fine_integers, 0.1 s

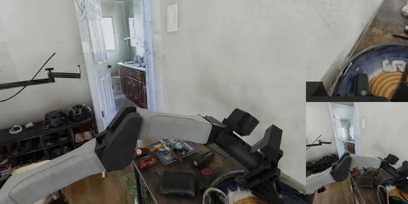R 638 -206 43, 41 -77 -49, -90 -41 -12, 43. Camera 218 -370 438, 40 86 -33, 90 -44 -6
63773,-20592,4307,19523,-13559,12379,4316

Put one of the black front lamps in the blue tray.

63425,-20438,4116,19606,-13507,12200,4329
